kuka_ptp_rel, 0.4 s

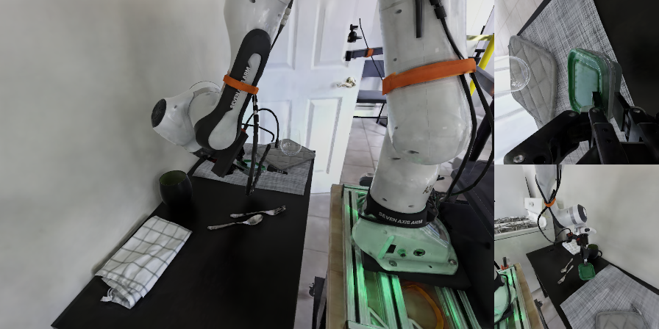R joints -12 18 12 -130 -45 115 62, 419 -136 120, -35 -59 -73, 38 62 -69, 13. Camera 176 502 556, 28 -80 -54, -95 -30 -4

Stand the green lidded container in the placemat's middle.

PTP_REL {A1 -1.83, A2 3.07, A3 -3.17, A4 3.17, A5 -2.76, A6 2.12, A7 -2.50}
GRIP(0.0)
